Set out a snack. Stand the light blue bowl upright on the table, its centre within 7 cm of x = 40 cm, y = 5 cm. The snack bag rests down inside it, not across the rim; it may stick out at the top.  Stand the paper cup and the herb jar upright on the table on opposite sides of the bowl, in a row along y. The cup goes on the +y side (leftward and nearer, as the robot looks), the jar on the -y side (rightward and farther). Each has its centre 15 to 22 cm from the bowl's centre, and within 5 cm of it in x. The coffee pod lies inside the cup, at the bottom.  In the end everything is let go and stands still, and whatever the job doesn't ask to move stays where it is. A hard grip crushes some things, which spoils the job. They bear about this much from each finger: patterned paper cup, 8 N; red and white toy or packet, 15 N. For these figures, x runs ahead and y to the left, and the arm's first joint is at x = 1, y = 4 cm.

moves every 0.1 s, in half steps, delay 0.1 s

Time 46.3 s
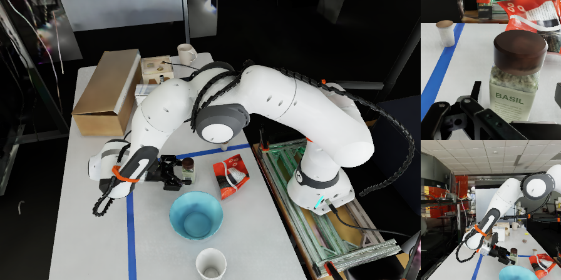C548 R484718407591537519521500402083e504610383

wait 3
R486498498
R474492496
R452484491
R435476488
R429474486
R429480486
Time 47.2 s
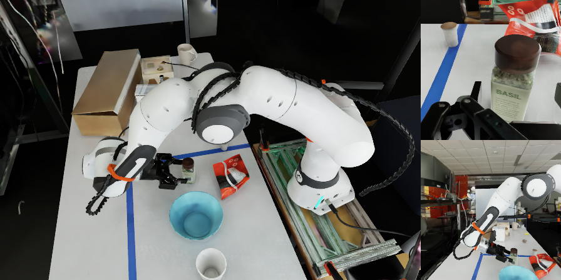C548 R479714406590538520522500402083e504611382

R443482488497504503500
R456480492495508509500
R475470498493512517500
R492454504491516522500
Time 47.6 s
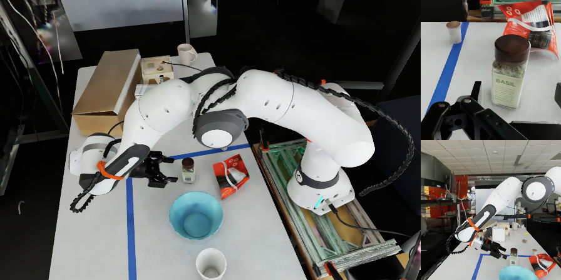C548 R471710404589541519521500402083e504612382

R510440507490520532500
R530430510487524540500
R555428511486528544500
R575430509487530548500
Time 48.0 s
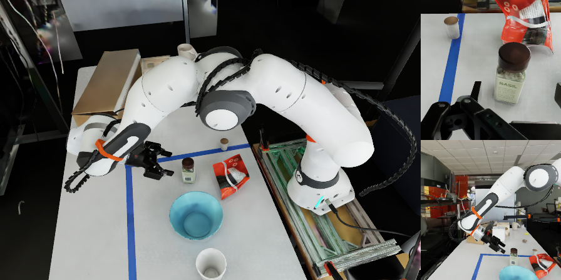C548 R469703406583555511515497401083e509598385

R592440508489532549485
R605448506488532551485
R618458506488534551488
R623464508487536553500
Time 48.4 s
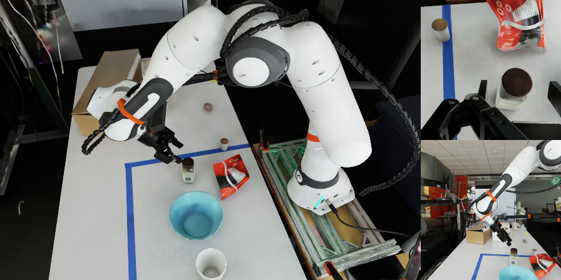C548 R478695409567574496502492400069e526573389

R632472513484542556500
R636476520481546559500
R638486527477550560500
R635492531473554559500
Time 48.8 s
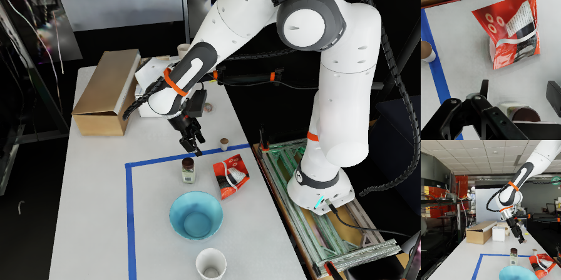C548 R496692413543587477484482403068e551556392

R623502529471558558500
R610508529472560556500
R594518528473560552500
R581524528473560550500
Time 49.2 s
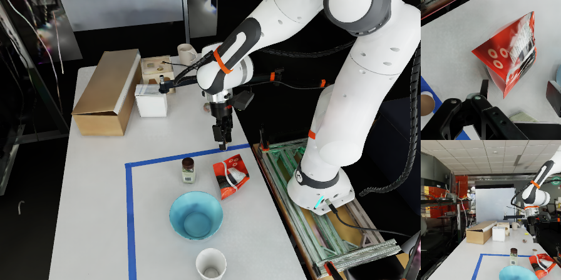C548 R516695416509588454463460416068e574549395

R566530523476560549500
R555534520479560546500
R537534516487552540500
R527534515492546531500
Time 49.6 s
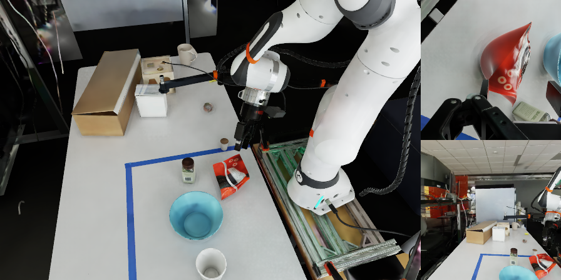C548 R527700415471577443453437439068e583549397

R517528518498532520500
R512524523500524513500
R505516529505514506500
R502510534505508504500
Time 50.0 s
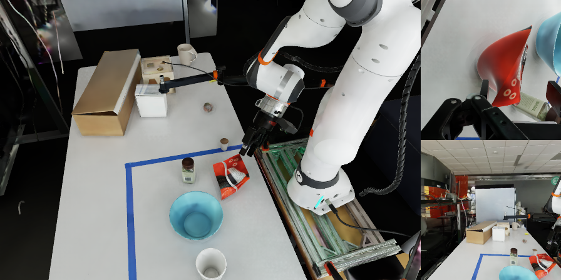C548 R530704412452569446451428451068e582550399

R499504537506504502500
R498502539
R499500537
R499500537
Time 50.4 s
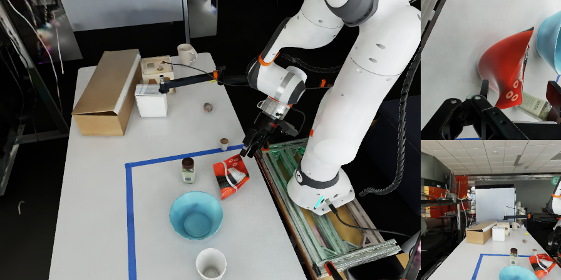C548 R530704412450569447451428451068e580550400

R499500537
R499502529
R499502516
R498502506
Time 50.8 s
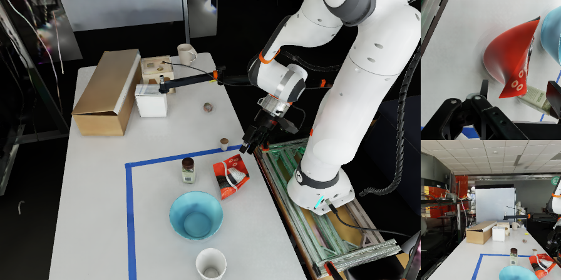C548 R530704417449570450451429450068e580550400

hold
R497500495
R495498494
R495498494
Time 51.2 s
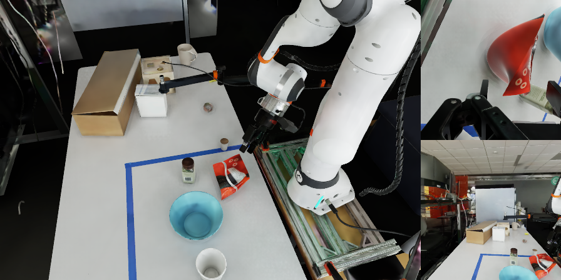C548 R530705417450571450450429450068e579550401

R497496497
hold
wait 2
R479526481
R460554462
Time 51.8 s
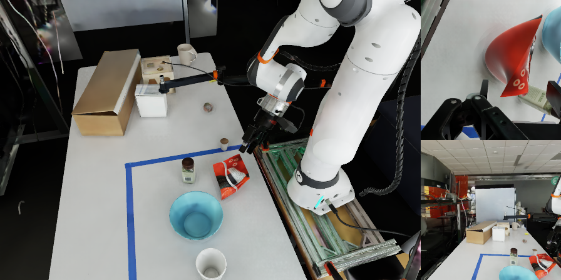C548 R529705417449570450451428450068e577550401

R452578445
R457596436499494491500
R471592447499492489500
R479582460501492490500
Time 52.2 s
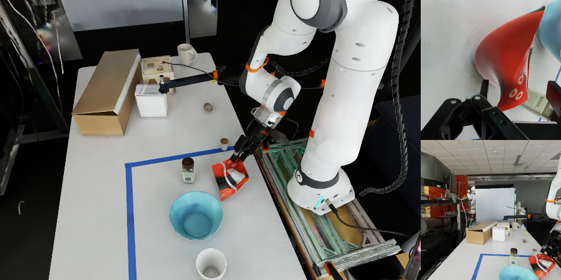C548 R521712409445568451452427452068e563553403

R486568472501494492500
R486558477502496494500
R494542486502496494500
R503532490502496492500
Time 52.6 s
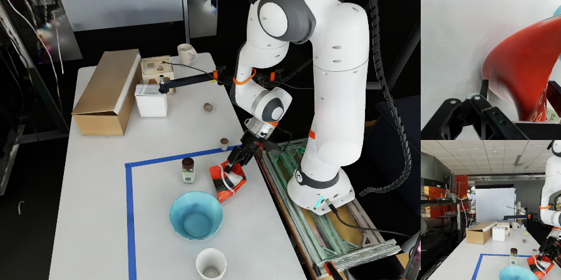C548 R516719404447568449452426452068e548559405

R511526493502496492500
R512520495504496493500
R512520495504496493500
R514518496504496493500
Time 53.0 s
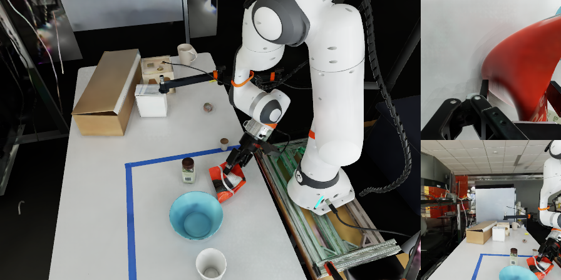C548 R516721404447567449452426452068e545561405

R514518496504496493500
R514518496504496493500
R514518496504496493500
R514520496502496492500
R514520496502496492500
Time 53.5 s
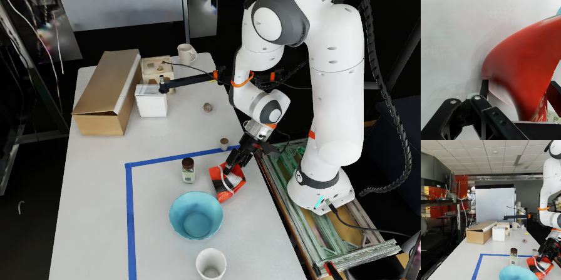C548 R515721404447568449452426452068e545561405

R514520496502496492500
R514518496502498492500
R514518496502498492500
R514516496502498492500
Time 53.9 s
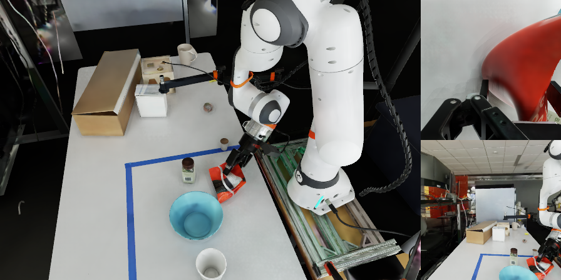C548 R515721404447568449452426452068e544561405

R514516496502498492500
R514516496502498492500
R507534490502498492500
R508538488502498492500
R510538488502496492500
R513536492503494490500
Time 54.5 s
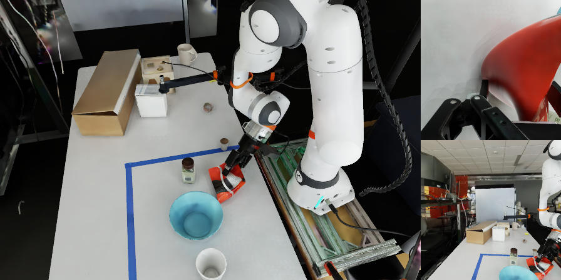C548 R514722403446567449452426453069e543562405

R516532495503494490500
R518532495503494490500
R518530495504494489500
R518530495504494489500
R518530495504494489500
R518530495504494489500
R518530495504496489500
R518530495504496489500
R518530495504496489500
R518530495504494489500
R520530496504494489500
R518530495504494489500
R518530495504494489500
R518530495504496489500
R500500500500500500500
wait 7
R502486501
R502470501
R502456501
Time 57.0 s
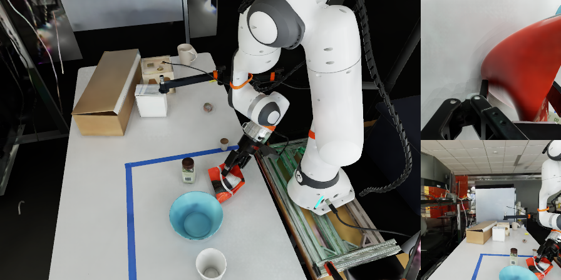C548 R514722403445567449453425453069e543562405

R503442499
R504446495
R505454491
R506466489
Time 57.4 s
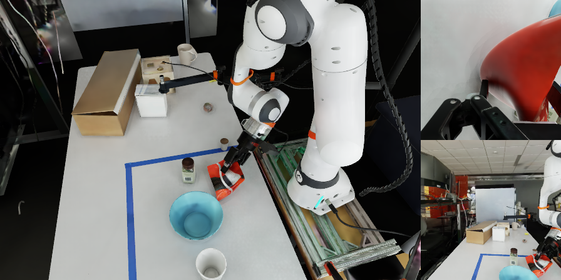C548 R513718404445567449454426452069e547559404

R510474488
R502480492
R497482497
R491486501
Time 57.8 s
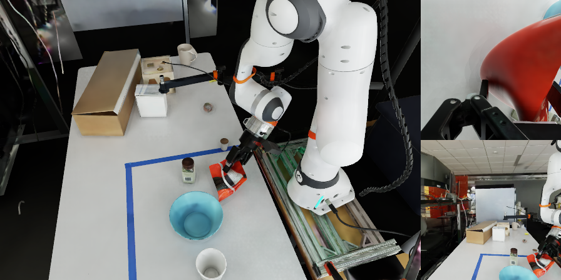C548 R515716403446567449452426453069e552557402

R493492502
R495498503
hold
R502506501
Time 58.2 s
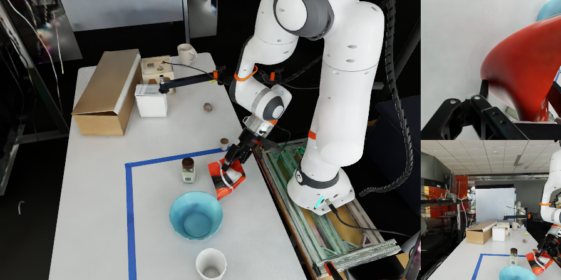C548 R514714403445566449453425453069e555555402

R502506501
R502506501
R502506501
R502506501
R502506501
R501506503
R499504502
R497502501
R497502503
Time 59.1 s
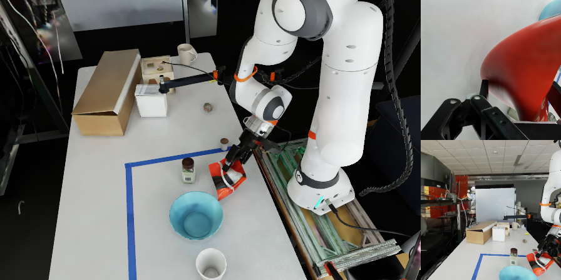C548 R514714402446567449452426453069e554556402

R495500503
R495500503
R495500503
hold
hold
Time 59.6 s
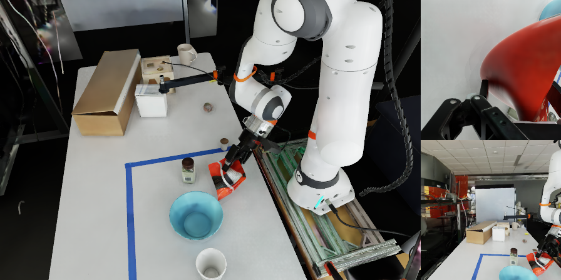C548 R514715403446567449453426453069e554556402

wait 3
R503494499500494500500
R504490499501490498500
R508484501501484496500
R508480502502482494500
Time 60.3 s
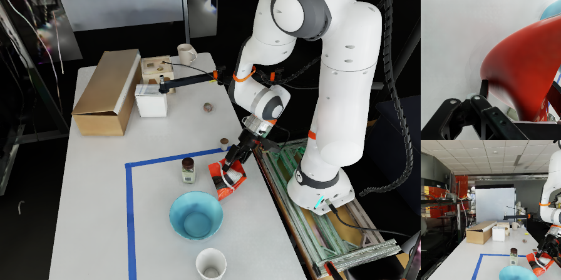C548 R514715403448567448454426451069e554556402

R507470504502478492500
R507460504503474490500
R502446501506466487500
R497434495509460486500
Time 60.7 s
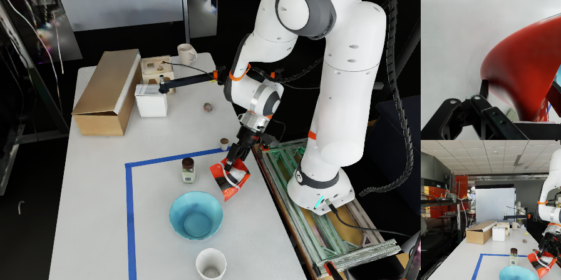C548 R517712402458569440459427445069e557554401

R478418478515454486500
R463408463519450487500
R439404441525454487500
R423404425531456489500
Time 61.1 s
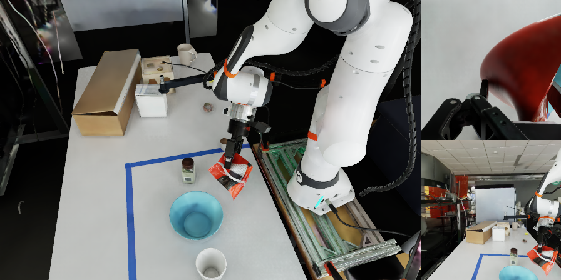C548 R515703398481574435470433432069e569551397

R412416415536464493500
R407426409539470496500
R405442409540476498500
R405456411540480500500
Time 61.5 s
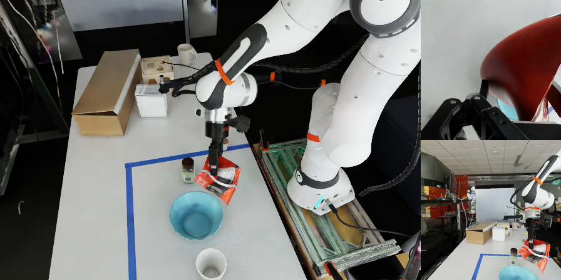C548 R502691384499584445484446417069e579548391

R412472421537486503500
R419484432534490507500
R435506454525494506500
R447522468520496504500
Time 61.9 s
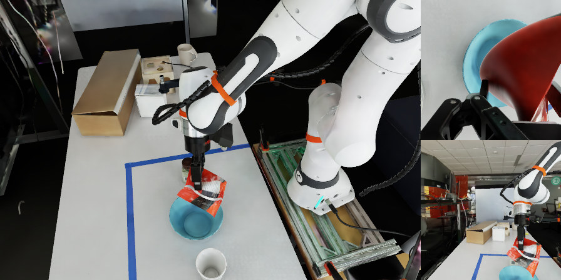C548 R490687370502592460494460408069e578548386

R462548488514500502500
R473564500510502501500
R480580504508504501500
R482588503
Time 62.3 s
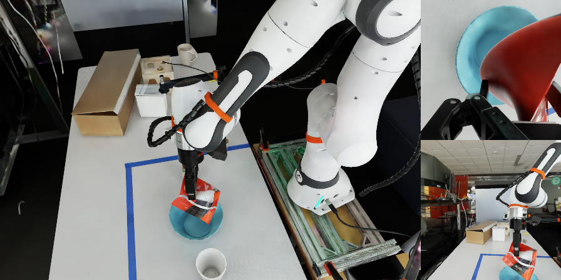C548 R487693367502594466496466406069e571549384

R483578501
R483566501
R480550502
R480538502
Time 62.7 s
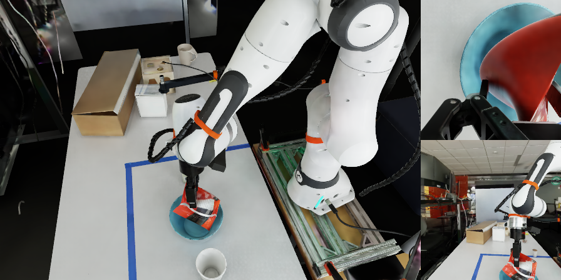C548 R487705367503594467495467406069e559552382

R481532500
R483528501
R484520499
R485510500
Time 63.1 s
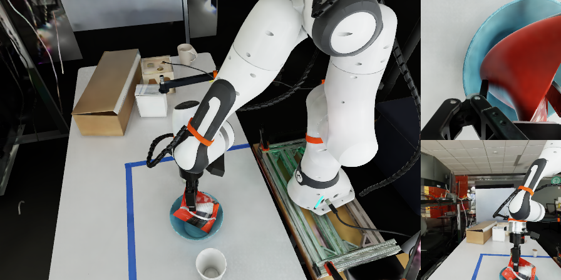C548 R486710367503594467495467406069e553554381

R485504500
R487498500
R487496500
R489496501
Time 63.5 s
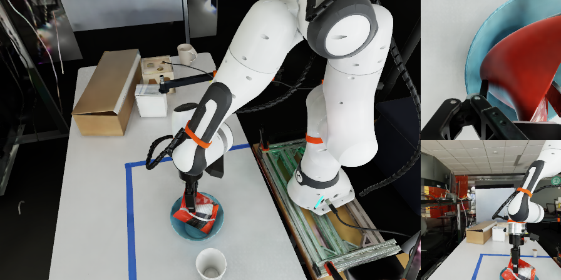C548 R486711367503594467495468406069e552555381

R491496501501500504508
R493498502499500502508
R497498501500500500507
hold
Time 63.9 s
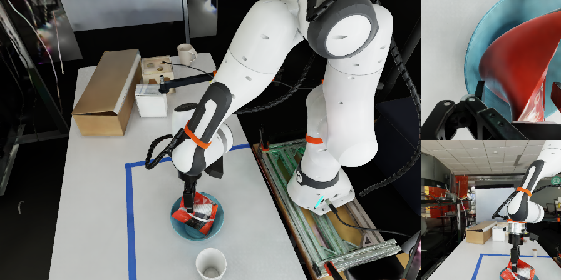C548 R484711367501595468496468405077e552555381

hold
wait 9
R502484507
R500468513
R500438521
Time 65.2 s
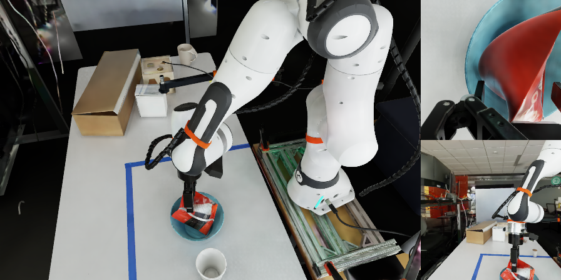C548 R484711368501595468496468405077e552554381

R500410525
R504396528
R507394530
R519412538499502502500
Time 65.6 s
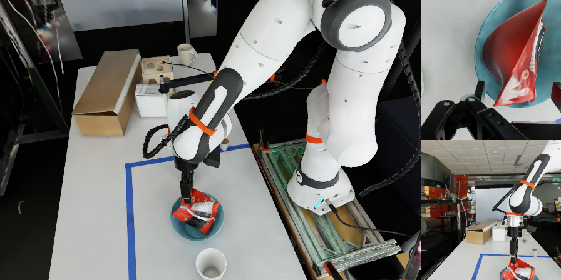C548 R482699373502595469496469405077e561551384

R529430547
R543458568504500501500
R554476588508500501500
R565498613510500501477
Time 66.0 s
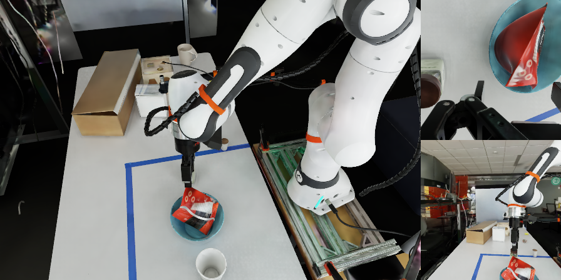C548 R484692381501596471496471404077e570549386

R571510627512500502477
R574522637514498502480
R573528641517498505489
R571534640517496505500
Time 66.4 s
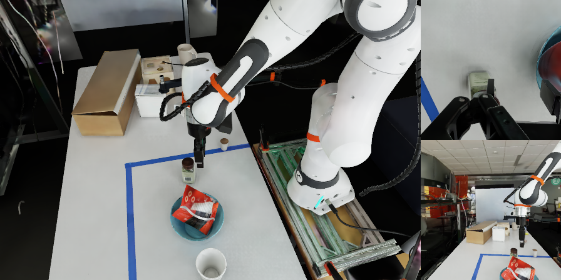C548 R493694402502597478494478403055e574549389

R571536638519496506500
R569540640520496504500
R568544641520496504500
R564542629520494502500
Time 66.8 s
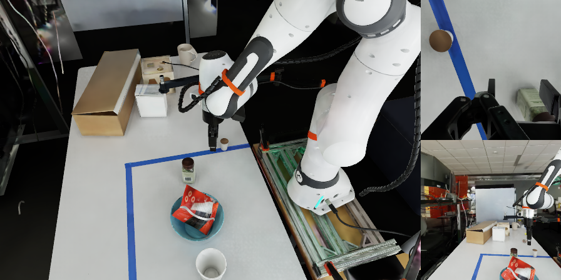C548 R504699424500599487494487401054e575549392

R558540619518494502500
R544534592515494500500
R534528572512494502500
R518518543508494501500
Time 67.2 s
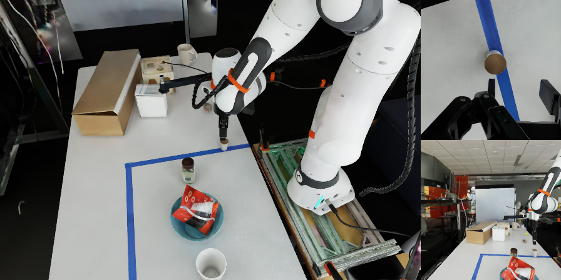C548 R513704442500600496494496400054e571550396

R507510525506494502500
R500504515504496501500
R496500511503496503500
R497500510
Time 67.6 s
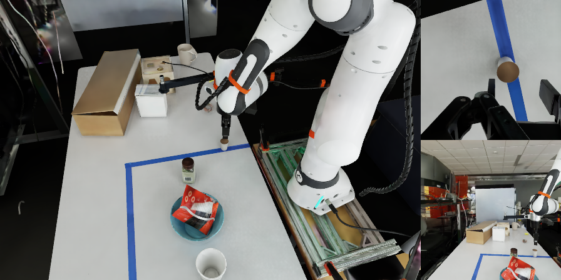C548 R515706445501600498495498400054e569550397

R497500510
R499500508
R501500504
hold
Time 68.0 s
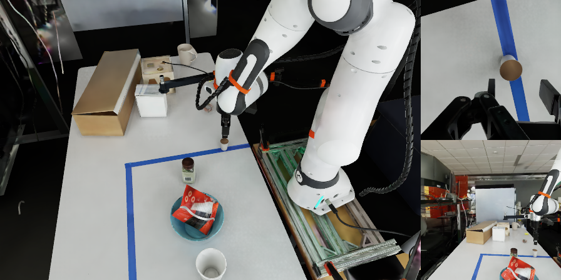C548 R514706446500600499496499400054e569551397

hold
hold
hold
R501538498
R501574496
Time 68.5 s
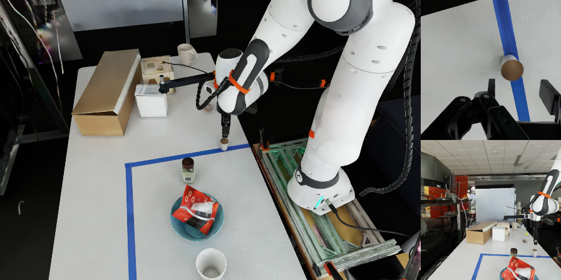C548 R514706446499600499497499400054e567551398

R500594494
R501602492
R497586495500498494500
R493568502
